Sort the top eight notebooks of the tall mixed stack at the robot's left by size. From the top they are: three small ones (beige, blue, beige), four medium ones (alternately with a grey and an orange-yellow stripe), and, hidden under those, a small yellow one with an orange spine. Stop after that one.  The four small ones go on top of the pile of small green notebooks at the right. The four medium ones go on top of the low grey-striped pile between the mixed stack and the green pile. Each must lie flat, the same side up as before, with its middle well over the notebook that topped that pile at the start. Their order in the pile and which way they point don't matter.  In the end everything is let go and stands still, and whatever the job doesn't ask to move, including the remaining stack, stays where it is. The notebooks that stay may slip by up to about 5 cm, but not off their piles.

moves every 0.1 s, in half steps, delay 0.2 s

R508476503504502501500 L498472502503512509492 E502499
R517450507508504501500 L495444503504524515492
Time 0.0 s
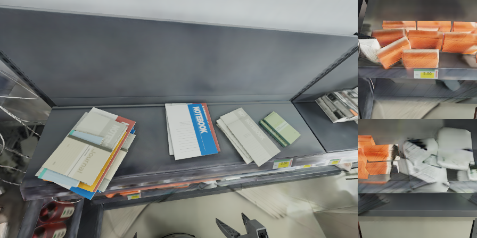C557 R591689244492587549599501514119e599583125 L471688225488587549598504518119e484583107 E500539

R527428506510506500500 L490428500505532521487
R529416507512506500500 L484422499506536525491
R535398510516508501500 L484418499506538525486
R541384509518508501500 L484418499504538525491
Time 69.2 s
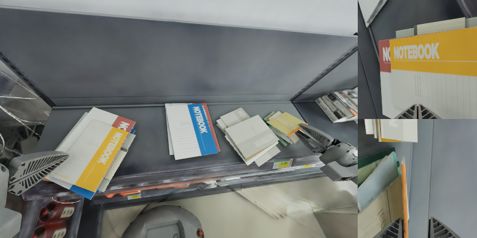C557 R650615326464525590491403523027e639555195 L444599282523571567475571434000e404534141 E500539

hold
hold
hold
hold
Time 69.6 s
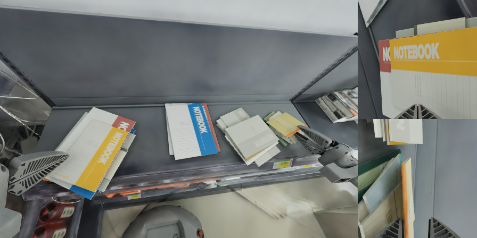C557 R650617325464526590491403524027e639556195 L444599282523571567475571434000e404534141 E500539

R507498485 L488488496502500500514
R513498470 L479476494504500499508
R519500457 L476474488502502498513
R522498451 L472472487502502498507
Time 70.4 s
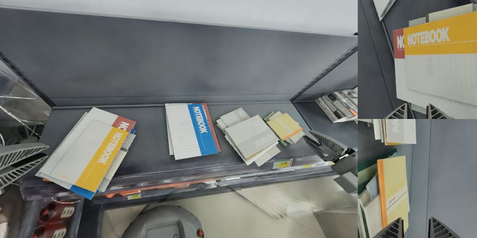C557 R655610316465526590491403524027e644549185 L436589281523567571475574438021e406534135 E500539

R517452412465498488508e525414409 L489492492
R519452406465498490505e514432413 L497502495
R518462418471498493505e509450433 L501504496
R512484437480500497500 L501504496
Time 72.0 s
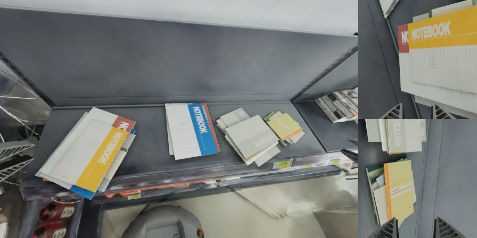C557 R660592298467550580482413546039e652527164 L433585279524565572476576439029e407534132 E500539

hold
hold
hold
hold
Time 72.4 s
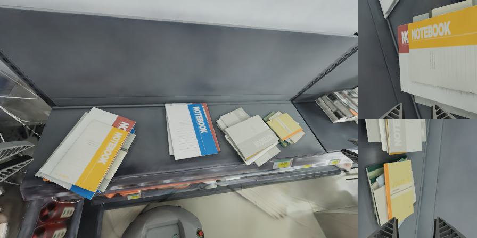C557 R660592298467550580482413546039e652527164 L433585279524565572476576439029e407534132 E500539

done
